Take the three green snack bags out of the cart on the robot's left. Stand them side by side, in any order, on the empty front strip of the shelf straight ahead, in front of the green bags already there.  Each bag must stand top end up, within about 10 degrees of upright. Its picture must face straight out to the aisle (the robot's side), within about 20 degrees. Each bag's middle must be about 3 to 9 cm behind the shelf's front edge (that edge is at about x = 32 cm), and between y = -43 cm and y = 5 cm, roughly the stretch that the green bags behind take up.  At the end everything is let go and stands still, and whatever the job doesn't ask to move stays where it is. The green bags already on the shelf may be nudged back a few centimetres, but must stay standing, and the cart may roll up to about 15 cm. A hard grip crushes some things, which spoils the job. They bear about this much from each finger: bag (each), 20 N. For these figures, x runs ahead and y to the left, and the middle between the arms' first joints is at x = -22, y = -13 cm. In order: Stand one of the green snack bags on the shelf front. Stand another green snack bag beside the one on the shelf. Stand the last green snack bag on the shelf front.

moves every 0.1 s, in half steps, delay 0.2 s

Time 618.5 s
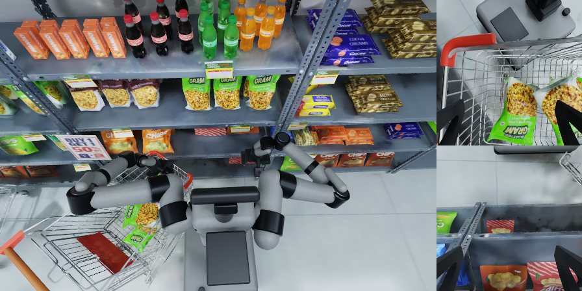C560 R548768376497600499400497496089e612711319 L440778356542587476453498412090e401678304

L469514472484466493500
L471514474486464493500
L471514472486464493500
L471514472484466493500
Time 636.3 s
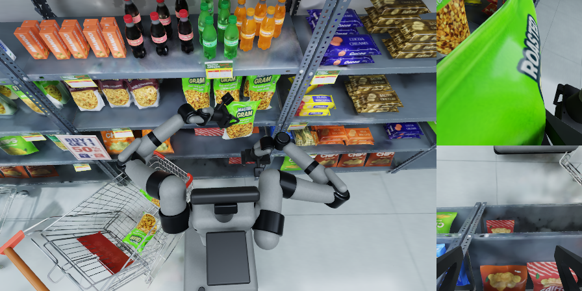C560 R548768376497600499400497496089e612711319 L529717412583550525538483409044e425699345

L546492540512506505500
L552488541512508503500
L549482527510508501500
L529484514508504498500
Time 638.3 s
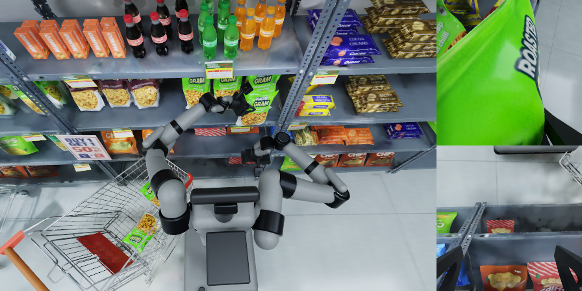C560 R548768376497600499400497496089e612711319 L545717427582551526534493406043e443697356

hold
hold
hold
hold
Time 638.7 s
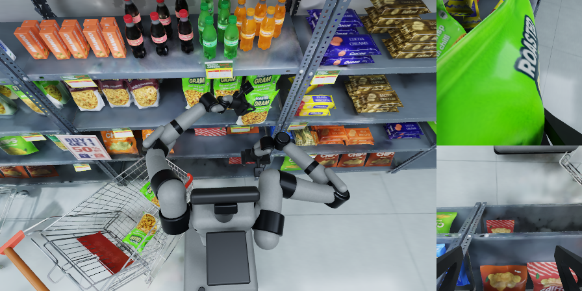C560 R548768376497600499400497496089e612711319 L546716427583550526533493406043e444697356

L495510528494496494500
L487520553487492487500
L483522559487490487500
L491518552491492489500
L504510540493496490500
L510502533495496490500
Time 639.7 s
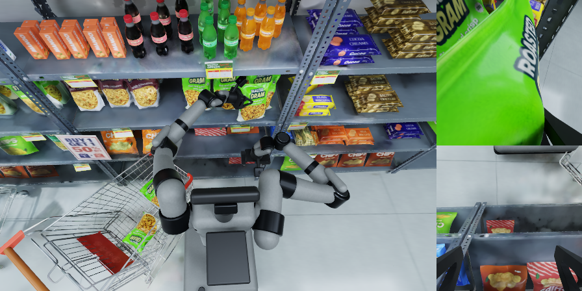C560 R548768376497600499400497496089e612711319 L544724443586544527539479410043e452700359

L499500512
L499498510
L500498508
L498500508
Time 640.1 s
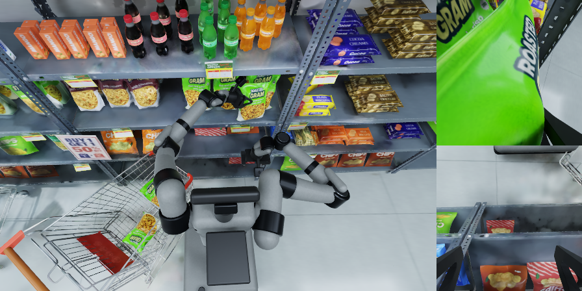C560 R548768376497600499400497496089e612711319 L544725445586544527538479410043e454700359

L497502510
L495506510
L494504506
L494504506
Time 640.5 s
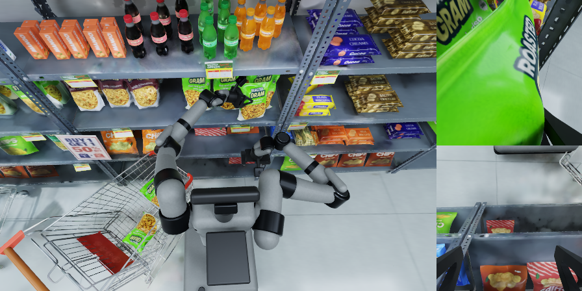C560 R548768376497600499400497496089e612711319 L545725446587543526538479410043e455700360

L494504506
L494504504
L494504504
L492504504
L494504504
L496502504
L496500502
L496502502
hold
L498500502500500502534
L498500500500500500534
L500502498500500500521
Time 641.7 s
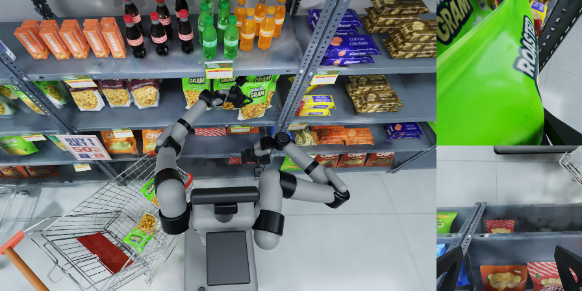C560 R548768376497600499400497496089e612711319 L544725446586543527538479410056e455700360

hold
hold
hold
hold
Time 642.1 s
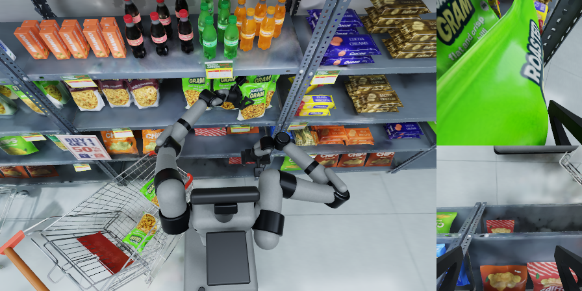C560 R548768376497600499400497496089e612711319 L544725446586543527538479410076e453700359

L480492495
L463482488
L447480485498496502500
L445480485498490502500
L447476483500490500500
L447476483500490500500
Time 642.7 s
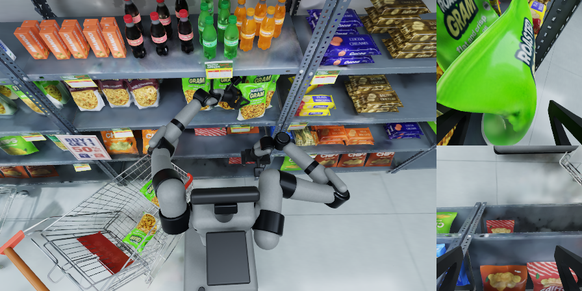C560 R548768376497600499400497496089e612711319 L536721443585543529541480411076e446700357

L456482466498482500500
L471482446498478500500
L485490447498484500500
L470506456494486494500
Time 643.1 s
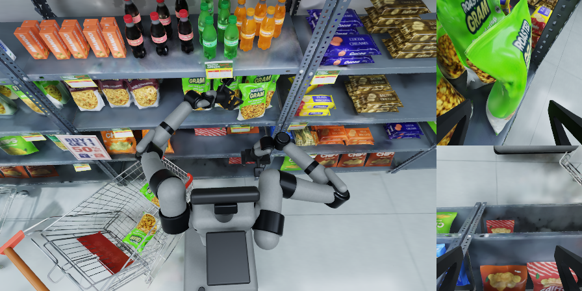C560 R548768376497600499400497496089e612711319 L529715435582543539550480416076e435701352

L454516454491486487500
L449528449489488485500
L446534459489488487500e451544447
L444540467489488489500e455538448
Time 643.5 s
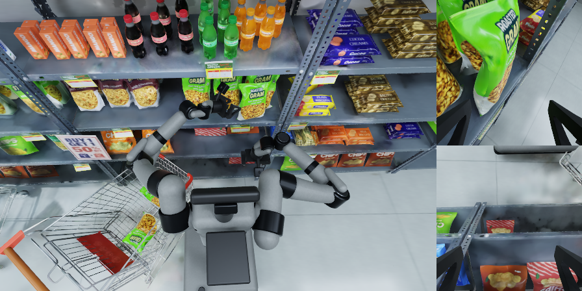C560 R548768376497600499400497496089e612711319 L522717425581539543555473421076e426707344

L444546467489490489500
L465532480492494494500
L463530486494492496500
L459532480492492492500
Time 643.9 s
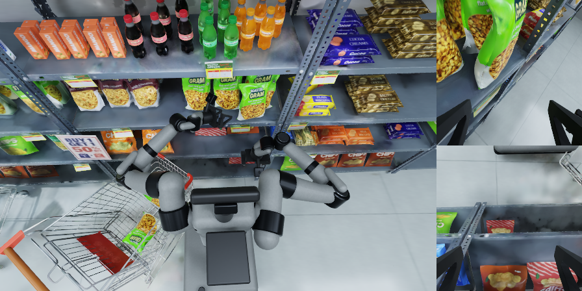C560 R548768376497600499400497496089e612711319 L512725419580538546559464427076e417713334

L443548477490490493500
L463536486492494496500
L467530482492496496500
L461528480494494492500
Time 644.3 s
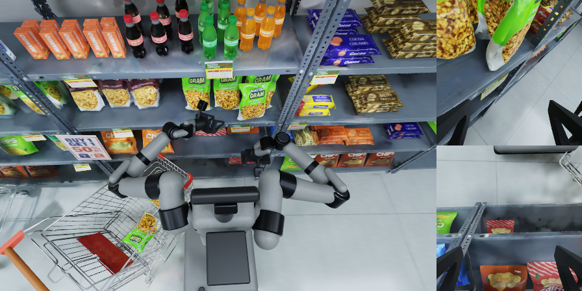C560 R548768376497600499400497496089e612711319 L503732415579538549562459433076e412714326

L445548477490490493500
L467538482492494496500e480478469
L469530482494496496500e479472473
L459530480494494496500
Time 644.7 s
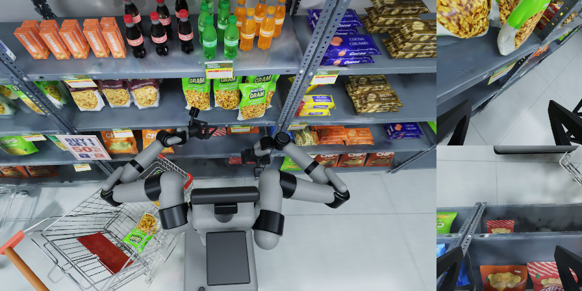C560 R548768376497600499400497496089e612711319 L495738411577537552564454438076e407712318

L443548477490490495500
L465534482492494496500
L467530482494494496500
L461530480494492494500
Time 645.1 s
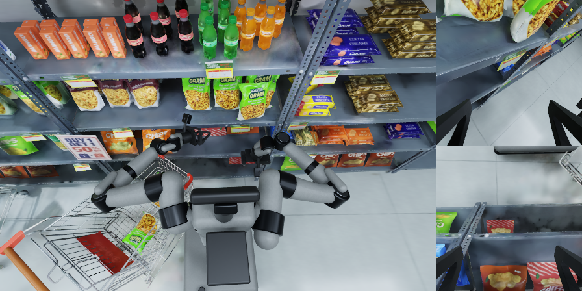C560 R548768376497600499400497496089e612711319 L487746407575538554565449444076e403707312

L445548475490490495500e485454473
L465532484492494498500e493464486
L465528484492494498500
L457528482494490496500
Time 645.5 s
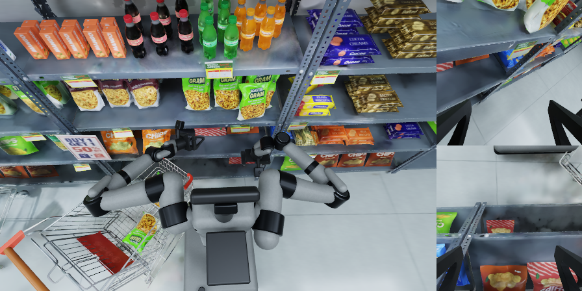C560 R548768376497600499400497496089e612711319 L479753403573538556567445450076e401701308

L445546473490488495500
L469538476492494496500
L467532480494492496500
L455536478492490496500
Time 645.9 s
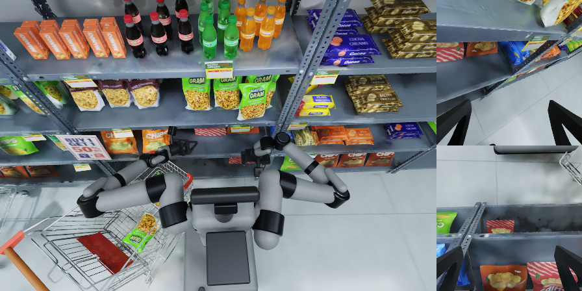C560 R548768376497600499400497496089e612711319 L471758400571538559568441456076e400695305

L443550471488488495500
L465532480492492498500
L467530480494492498500
L457534478494488494500
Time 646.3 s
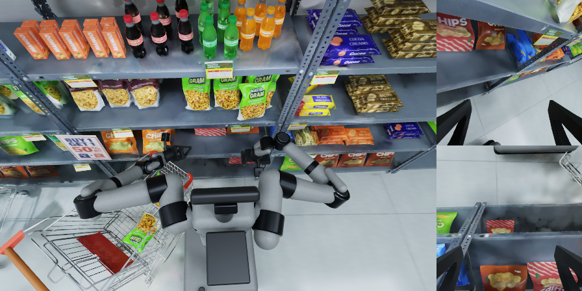C560 R548768376497600499400497496089e612711319 L462765396567540562570438464076e400691303

L446548469490486493500
L465534478492492498500
L467528480494492498500
L457532478494488494500
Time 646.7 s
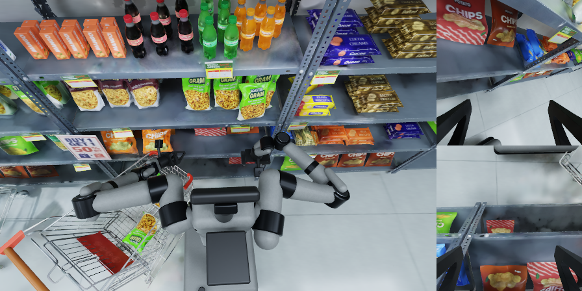C560 R548768376497600499400497496089e612711319 L454772392563541565571435472076e400689302

L444546469490484495500
L465532478492490498500
L469526480494490496500
L455534476494488494500
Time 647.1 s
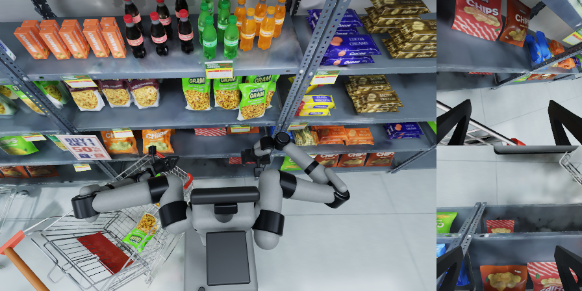C560 R548768376497600499400497496089e612711319 L446778387559543568571432481076e400688302

L442548467490484495500
L465530476494490498500
L469526478496490498500
L457532476494486496500
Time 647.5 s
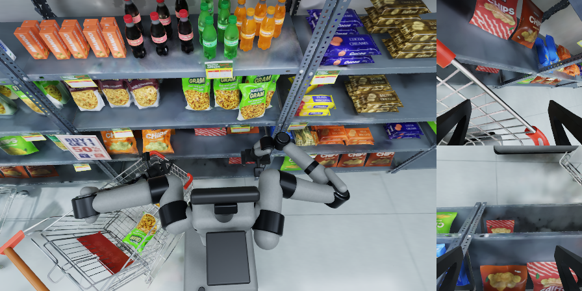C560 R548768376497600499400497496089e612711319 L437785383554545571571430490076e400689301

L444546467490484495500
L467530476494490496500
L469526478494490496500
L461534474494486496500
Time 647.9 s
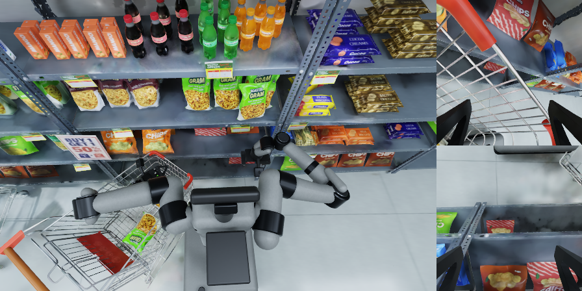C560 R548768376497600499400497496089e612711319 L429791378549547574570428500076e400690301

L448546465492482496500
L471532474494488496500
L475528479496488496500
L463534476494484494500
